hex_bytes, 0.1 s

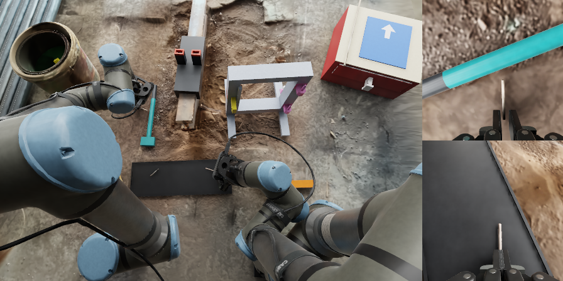R -11 812 112, -51 85 17, 31 -1 95, 3. L -346 831 396, -11 99 -6, -36 -10 -93, 12. Camera 831, -4 96 27, 100 4 0

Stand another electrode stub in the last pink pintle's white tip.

800800800800800800FFF7FF7FC804800800800DBC
